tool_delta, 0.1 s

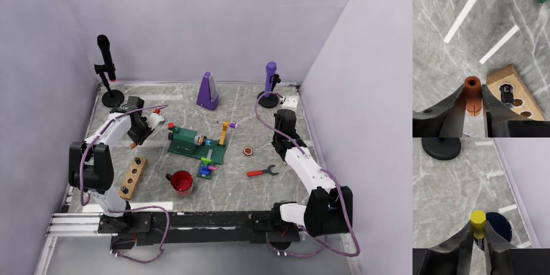R 362 784 540, 39 40 83, 91 -28 -29, 15. L -264 882 498, 12 97 22, 65 10 -76, 22. Camera 978, 3 86 51, 100 -3 0

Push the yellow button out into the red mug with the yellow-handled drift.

R514534515483505501485 L490475520491490510478
